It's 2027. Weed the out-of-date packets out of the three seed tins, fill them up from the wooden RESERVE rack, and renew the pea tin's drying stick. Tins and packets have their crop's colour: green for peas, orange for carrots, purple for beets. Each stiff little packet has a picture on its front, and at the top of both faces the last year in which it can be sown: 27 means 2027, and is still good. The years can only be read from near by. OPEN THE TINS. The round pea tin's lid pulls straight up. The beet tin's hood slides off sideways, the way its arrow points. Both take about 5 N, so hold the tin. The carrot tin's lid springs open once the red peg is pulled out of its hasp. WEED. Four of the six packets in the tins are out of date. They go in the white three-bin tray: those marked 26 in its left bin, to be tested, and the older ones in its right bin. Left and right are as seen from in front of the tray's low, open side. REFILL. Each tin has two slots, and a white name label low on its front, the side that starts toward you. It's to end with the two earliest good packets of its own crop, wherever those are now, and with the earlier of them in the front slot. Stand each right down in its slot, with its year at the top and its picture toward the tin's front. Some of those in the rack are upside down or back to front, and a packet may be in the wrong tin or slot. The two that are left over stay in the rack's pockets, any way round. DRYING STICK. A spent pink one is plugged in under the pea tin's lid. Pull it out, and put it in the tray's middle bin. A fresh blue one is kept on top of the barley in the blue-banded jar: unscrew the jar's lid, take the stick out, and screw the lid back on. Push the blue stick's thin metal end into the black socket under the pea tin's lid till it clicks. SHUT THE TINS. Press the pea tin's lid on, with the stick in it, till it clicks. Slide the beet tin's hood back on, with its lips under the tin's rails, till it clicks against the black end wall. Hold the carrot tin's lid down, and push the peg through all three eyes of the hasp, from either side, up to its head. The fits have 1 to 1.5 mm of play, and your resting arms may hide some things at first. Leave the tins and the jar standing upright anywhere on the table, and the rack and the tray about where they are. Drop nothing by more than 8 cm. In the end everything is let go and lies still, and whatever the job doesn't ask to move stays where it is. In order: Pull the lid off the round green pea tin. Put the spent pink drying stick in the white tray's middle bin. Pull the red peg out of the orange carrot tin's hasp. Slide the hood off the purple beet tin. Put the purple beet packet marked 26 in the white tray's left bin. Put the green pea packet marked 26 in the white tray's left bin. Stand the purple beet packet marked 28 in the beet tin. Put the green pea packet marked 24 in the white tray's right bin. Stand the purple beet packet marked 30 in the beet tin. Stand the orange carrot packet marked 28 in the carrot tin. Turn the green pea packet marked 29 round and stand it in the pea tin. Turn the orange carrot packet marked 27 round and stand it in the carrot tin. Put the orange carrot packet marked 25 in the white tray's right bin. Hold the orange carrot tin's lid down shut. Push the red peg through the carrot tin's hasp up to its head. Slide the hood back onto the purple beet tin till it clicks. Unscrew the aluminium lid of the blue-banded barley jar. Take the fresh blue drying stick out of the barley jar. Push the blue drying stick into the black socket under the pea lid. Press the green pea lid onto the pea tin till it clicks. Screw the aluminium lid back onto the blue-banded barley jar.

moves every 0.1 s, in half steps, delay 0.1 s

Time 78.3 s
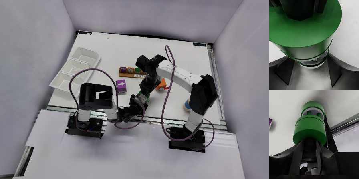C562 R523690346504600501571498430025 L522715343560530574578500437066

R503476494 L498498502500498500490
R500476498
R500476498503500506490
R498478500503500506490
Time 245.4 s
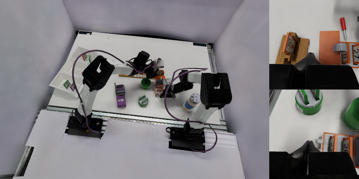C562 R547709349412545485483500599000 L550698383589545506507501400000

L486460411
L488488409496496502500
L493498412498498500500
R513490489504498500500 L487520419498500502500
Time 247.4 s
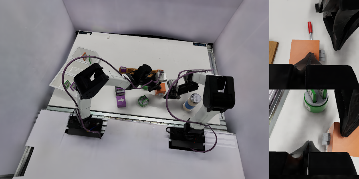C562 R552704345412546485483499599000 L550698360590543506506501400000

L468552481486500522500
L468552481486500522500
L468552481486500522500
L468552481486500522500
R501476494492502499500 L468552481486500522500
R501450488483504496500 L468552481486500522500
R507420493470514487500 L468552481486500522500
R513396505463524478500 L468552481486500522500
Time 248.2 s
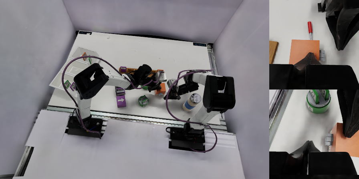C562 R552701343413546484484504599000 L550698360590543506506501400000

R525406507435546461526 L468552481486500522500
R534428498408566446526 L468552481486500522500
R540460500395578439523 L468552481486500522500
R541478508394584435500 L468552481486500522500
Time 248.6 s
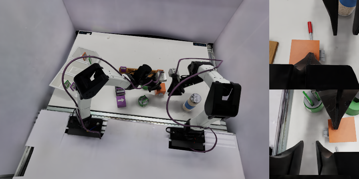C562 R557688347420559489511532594026 L550698360590543506506501400000

R536490518407588438500 L468552481486500522500
R533500527417592441500 L468552481486500522500
R533508529427598443500 L468552481486500522500
R536510538435600443500 L468552481486500522500
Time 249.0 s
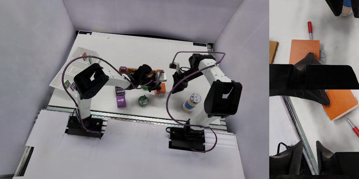C562 R562686348435575490556557561026 L550698360590543506506501400000

R537514546444602444500 L468552481486500522500
R538518552448604443500 L468552481486500522500
R538524554452606443500 L468552481486500522500
R538524554456608444500 L468552481486500522500
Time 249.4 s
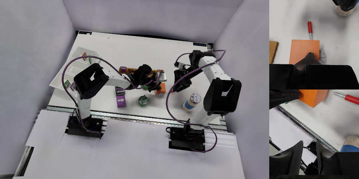C562 R567688351453588491587548511026 L550698360590543506506501400000

R541528562466614445500 L468552481486500522500
R541530566478618446500 L468552481486500522500
R545534566486622447500 L468552481486500522500
R548538567492624447500 L468552481486500522500
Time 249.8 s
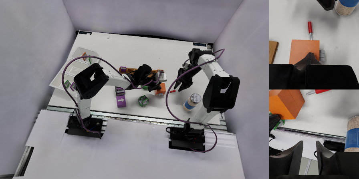C562 R571691356472596493588523459026 L550698360590543506506501400000

R551542561494624448500 L468552481486500522500
R553544559496626448500 L468552481486500522500
R550544557505618453500 L468552481486500522500
R548544557511612455500 L468552481486500522500
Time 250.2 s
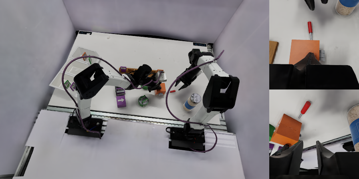C562 R576697360492600497557502418026 L550698360590543506506501400000

R535548548516588464500 L468552481486500522500
R525546546519568470500 L468552481486500522500
R510550535518540478500 L468552481486500522500
R499552526514522484500 L468552481486500522500
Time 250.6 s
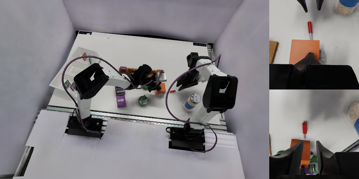C562 R580705362504600497524496403026 L550698360590543506506501400000

R499536526513512489500 L468552481486500522500
R503520528511508491500 L468552481486500522500
R507508531511506491500 L468552481486500522500
R509506525509504491500 L468552481486500522500
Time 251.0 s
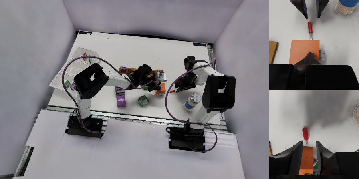C562 R579709362505600499520498402026 L550698360590543506506501400000

R509506523507502491500 L468552481486500522500
R508506521507502491500 L468552481486500522500
R506506517505502491500 L468552481486500522500
R503504514503502494500 L468552481486500522500
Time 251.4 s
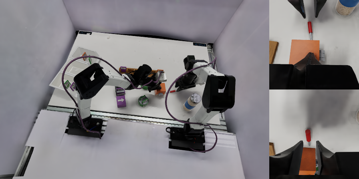C562 R579709364508600501519500402026 L550698360590543506506501400000

R503502508 L468552481486500522500
R503500506 L468552481486500522500
R500498504 L468552481486500522500
R498496504 L468552481486500522500
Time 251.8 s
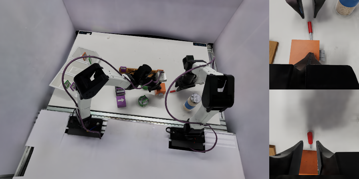C562 R580710365510599501519499402026 L550698360590543506506501400000

R498496502 L468552481486500522500
R498496502 L468552481486500522500
L468552481486500522500
L468552481486500522500
L468552481486500522500
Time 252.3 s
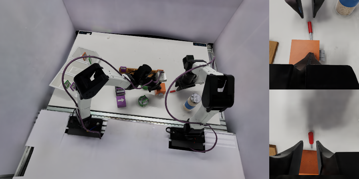C562 R580710365510599502519500402026 L550698360590543506506501400000

L468552481486500522500
L468552481486500522500
R492520501502500502500 L468552481486500522500
R484542502 L468552481486500522500
R482554498 L468552481486500522500
R482560486496498500500 L468552481486500522500
R489542487 L468552481486500522500
R495524494 L468552481486500522500
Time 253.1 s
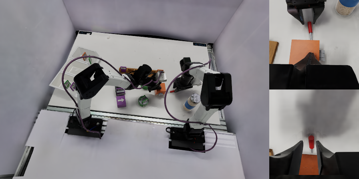C562 R577716365510599501520499402026 L550698360590543506506501400000

R498514496 L468552481486500522500
R499512492 L468552481486500522500
R501512490 L468552481486500522500
R501512488 L468552481486500522500
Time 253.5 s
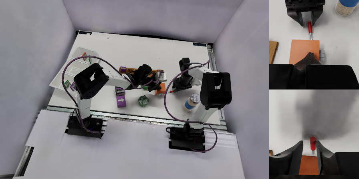C562 R577716366510599503520501402026 L550698360590543506506501400000

R501510488 L468552481486500522500
R499506492 L468552481486500522500
L468552481486500522500
L468552481488500521500
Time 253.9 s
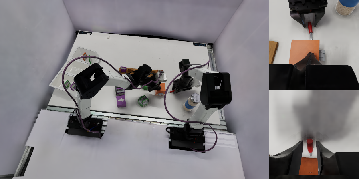C562 R577718364510599502520500402026 L550698360590543506506501400000

L468552481486500522500
L468552481486500522500
L468552481486500522500
R500500498500500500474 L468552481486500522500
R500500498500500500474 L468552481486500522500
R500500500500500500484 L468552481486500522500
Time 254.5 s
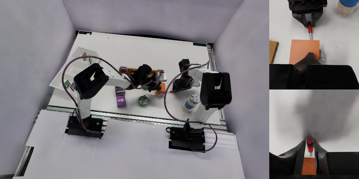C562 R577718364510599502519500402011 L550698360590543506506501400000

R500500500500500500490 L468552481488500521500
R501474490496500500490 L468552481486500522500
R500448482492500501490 L468552481486500522500
R500424482492500501490 L468552481486500522500
R501402490 L468552481486500522500
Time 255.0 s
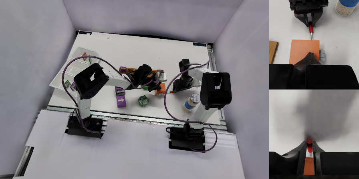C562 R577716363510599498519496402011 L550698360590543506506501400000

R500390496 L468552481486500522500
R501390490498502502490 L468552481486500522500
R501398474486506503490 L468552481486500522500
R500406462477510507490 L468552481486500522500
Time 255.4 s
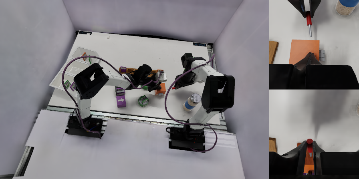C562 R577702364510599500519498402011 L550698360590543506506501400000

R500426446459518508490 L468552481486500522500
R499446432443524512490 L468552481486500522500
R502472429437526511490 L468552481486500522500
R507488433437524509490 L468552481486500522500
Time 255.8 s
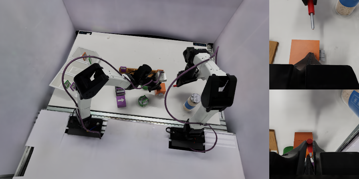C562 R577694360507598482513481403011 L550698360590543506506501400000

R504516447452518507490 L468552481486500522500
R502536466466514506490 L468552481486500522500
R502556478478510504490 L468552481486500522500
R500570482486508503490 L468552481486500522500
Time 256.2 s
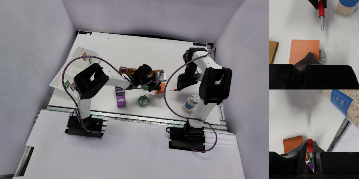C562 R577699355505593465508464407011 L550698360590543506506501400000

R493568489490508503490 L468552481486500522500
R485560494494510505490 L468552481486500522500
R468538501496508504490 L468552481488500521500
R454522503496504504490 L468552481486500522500
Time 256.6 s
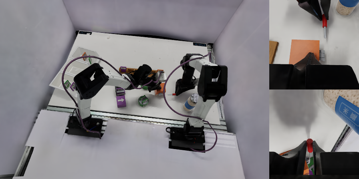C562 R577710353503591459505459409011 L550698360590543506506501400000

R458506505 L468552481486500522500
R470500501496504504490 L468552481486500522500
R488496501496506504490 L468552481486500522500
R494494501496506504490 L468552481486500522500
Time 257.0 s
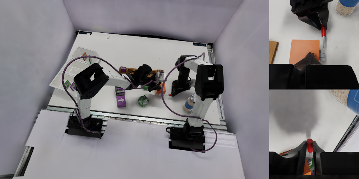C562 R572712353504591459507459409011 L550698360590543506506501400000

R496492500496506504490 L468552481486500522500
R498492500496506502490 L468552481486500522500
R498492500 L468552481486500522500
R500492498 L468552481486500522500
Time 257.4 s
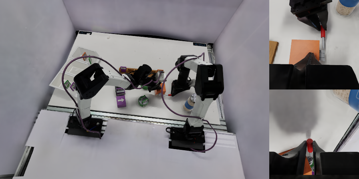C562 R571712354502591459506459409011 L550698360590543506506501400000

R502494496 L468552481486500522500
R503494494 L468552481488500521500
R503496494 L468552481486500522500
R502498496 L468552481486500522500
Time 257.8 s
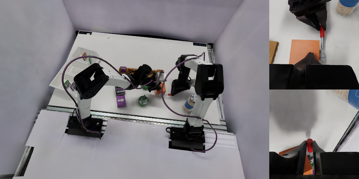C562 R571711353502591458505458409011 L550698360590543506506501400000

L468552481486500522500
L468552481486500522500
L468552481486500522500
L468552481486500522500
R496500502 L468552481486500522500
R490500503 L468552481486500522500
R489500505 L468552481486500522500
R487500507 L468552481486500522500
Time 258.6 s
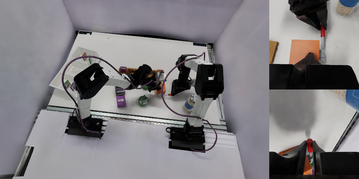C562 R571711353501591458504458410011 L550698360590543506506501400000

R489500505 L468552481488500521500
R490500501 L468552481486500522500
R492498499 L468552481486500522500
R492498499 L468552481486500522500
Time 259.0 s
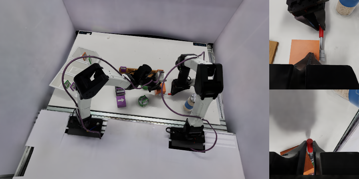C562 R571711354501591458503458409011 L550698360590543506506501400000

R492498499 L468552481486500522500
R494500499 L468552481486500522500
R496500500 L468552481486500522500
L468552481486500522500
L468552481486500522500
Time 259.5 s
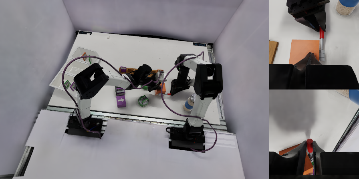C562 R570711354502590457504457410011 L550698360590543506506501400000

L468552481488500521500
R490500501500502500490 L468552481486500522500
R482498500500504500490 L468552481486500522500
R466498500500506502490 L468552481486500522500
R456498499500506504490 L468552481486500522500
R454498501500502504490 L468552481488500521500
R456500501500498504490 L468552481488500521500
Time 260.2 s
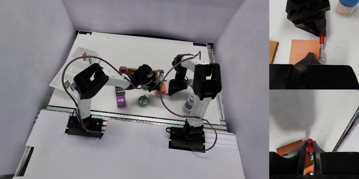C562 R565710353501590457503457410011 L550698360590543506506501400000

R470500503 L468552481486500522500
R482500502 L468552481486500522500
R492500501 L468552481486500522500
R492500501 L470552481488500521500
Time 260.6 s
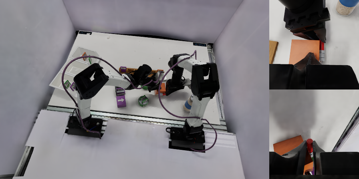C562 R562711353502590457505457410011 L550698360590544506506501400000

R492500501 L470552481488500521500
R494500501 L468552481488500521500
R492500501 L468552481488500521500
R494500501 L470552481488500521500
R494500503 L470552481488500521500
R494500503 L470552481488500521500
R494500503 L470552481488500519500
R494500503500502504516 L470552481488500519500
R496498502502502504516 L470552483488500519500
R496498502502502502515 L472552483488500519500
R504502504 L472552483488500521500
R523492504504496498500 L476528486490504517500
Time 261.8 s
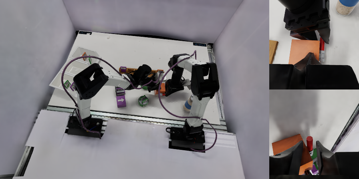C562 R560710353499590456505456410026 L550698360590544506506501400000

R539484504504492498500 L483502490493508513500
R552462500512480503500 L489476495497510508500
R562440497521468508500 L498452502500512502500
R564410493542446514500 L484452504502510498500
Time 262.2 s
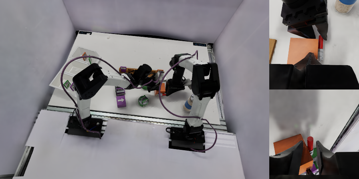C562 R563708354496591459509459409026 L549698358588547504505499400000

R561386485556428518500 L470450505505508493500
R560374477568422511500 L428450506507506489540
R562374479573426502500 L396452507510506485540
R558400482564436495500 L366452506512506483540
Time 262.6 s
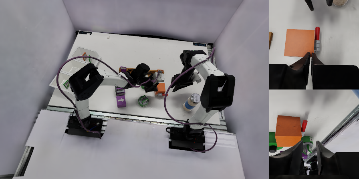C562 R568688353492599490538494408026 L538699357586551501505495400037

R553424486553444490500 L360446507514510478540
R507466489540436500500 L358442503515512474540
R466494498535424508500 L357444499517514474529
R426510502542400516500 L356450491517516474506
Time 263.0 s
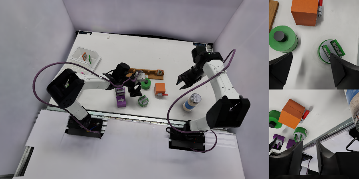C562 R570677350488599511560516422026 L512698357588548505508494401081

R400512505552382518500 L358454485520520476500
R392512508562376519540 L360462489522518480500
R393510512567378521540 L360470491526516483500
R393514516573382522540 L371482500529514487500
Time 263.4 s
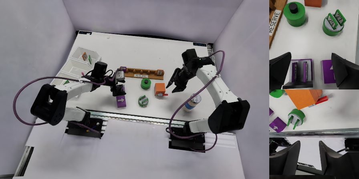C562 R553680347466593515588537469064 L488694360590542510511500401082

R390516520577384524520 L382490505531512491500
R388518520583386527515 L408512502513504489500
R384516521588386531506 L426526504495496487500
R382516523590388533500 L461542514502498486500
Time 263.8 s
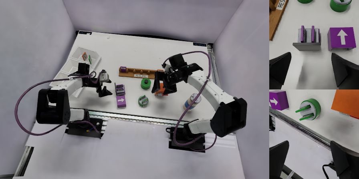C562 R536685344445583513582550529083 L469701359589544514516499401082

R380514521590388536500 L485550530517502486500
R376518524593392540500 L514534533519502486500
R376524524595396544500 L529520529513498487500
R379532517592404546500 L537498530517502486500
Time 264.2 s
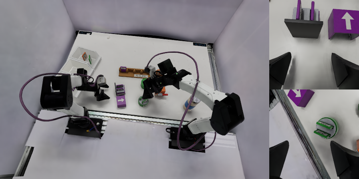C562 R519689342427568502543543579084 L467713358589544513518492402082

R381532515590408549500 L539488528519506488500
R391526518581422546500 L527482529519504488500
R404522520573434544500 L515480529517502490500
R416522521562452538500 L509480525513500491500
